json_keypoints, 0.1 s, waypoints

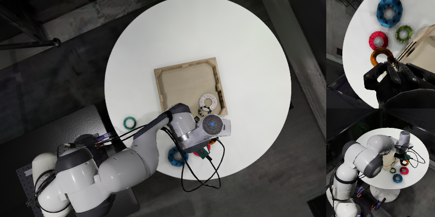R 640 -53 88, 1 -7 -100, -35 93 -7, 20. Camera 475 32 1387, 3 6 -100, 91 -40 0
{"arm": {"points": [638.2, -44.5, 207.6, 646.9, -72.0, 89.4, 632.9, -34.5, 86.5]}}

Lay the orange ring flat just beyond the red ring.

{"arm": {"points": [687.4, -70.8, 180.8, 689.7, -91.6, 62.2, 682.5, -72.8, 60.5]}}
